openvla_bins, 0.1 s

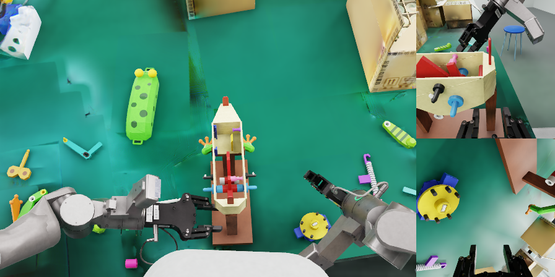R 219 90 969, -23 -21 95, -74 -60 -31, 42. L 13 156 951, 98 8 19, 3 88 -48, 36. Camera 1010, -6 -48 -88

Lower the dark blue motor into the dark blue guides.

119 139 128 105 140 140 149 128 128 128 128 128 128 134
